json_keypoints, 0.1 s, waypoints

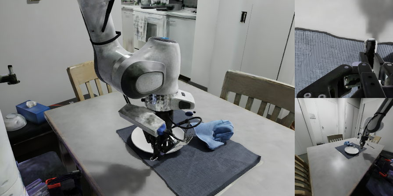R 406 -17 60, -3 -2 -100, -12 99 -1, 14. Camera 50 -442 528, 53 72 -45, 80 -59 0
{"arm": {"points": [409.4, -15.1, 179.8, 408.2, -33.7, 60.1, 404.2, -0.4, 59.6]}}

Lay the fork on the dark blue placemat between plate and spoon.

{"arm": {"points": [394.8, -100.8, 169.8, 393.7, -111.2, 49.9, 393.9, -91.2, 49.8]}}
